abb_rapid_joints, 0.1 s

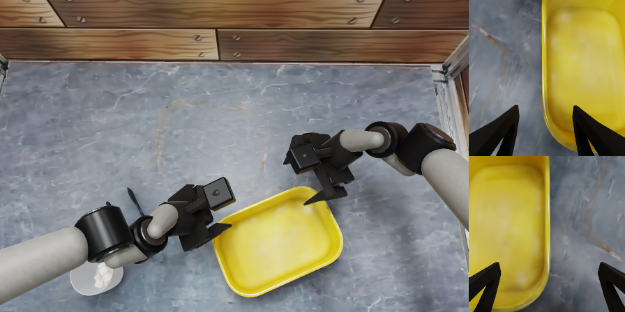R joints -58 34 -75 -55 24 -27 -72, 442 -125 105, -31 57 -76, 91 41 -6, 89. L joints -49 53 -77 -113 46 25 -10, 370 27 105, 21 -61 -76, -91 -40 7, 49. Camera 254 -24 777, 33 4 -94, 4 -100 -3
T_ROB_R: MoveAbsJ [-57.9,34.0,-75.0,-55.0,24.0,-26.6,-72.3], vmax, fine, tool0;
T_ROB_R: g_MoveTo 89.3;
T_ROB_L: MoveAbsJ [-48.6,52.6,-77.4,-112.7,46.3,24.6,-10.2], vmax, fine, tool0;
T_ROB_L: g_MoveTo 48.7;

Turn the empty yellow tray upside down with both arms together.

T_ROB_L: MoveAbsJ [-48.5,52.4,-77.5,-112.6,46.2,24.8,-10.0], vmax, fine, tool0;
T_ROB_L: g_MoveTo 50.6;
